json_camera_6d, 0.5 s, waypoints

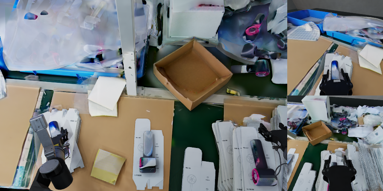R 417 103 926, -1 -37 93, 100 -2 0, 54. L -336 145 1080, -29 -34 90, 92 -36 16, 52. Camera 1052, 0 -39 -92
{"right": {"position": [0.417, 0.103, 0.926], "rotation": [-0.018, -0.930, -0.367, 1.000, -0.021, 0.003], "gripper": 0.054}, "left": {"position": [-0.336, 0.145, 1.080], "rotation": [-0.271, -0.868, -0.415, 0.919, -0.362, 0.156], "gripper": 0.052}}

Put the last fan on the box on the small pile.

{"right": {"position": [0.417, 0.103, 0.926], "rotation": [-0.018, -0.930, -0.367, 1.000, -0.021, 0.003], "gripper": 0.055}, "left": {"position": [-0.356, 0.092, 1.015], "rotation": [-0.270, -0.866, -0.421, 0.918, -0.363, 0.158], "gripper": 0.052}}
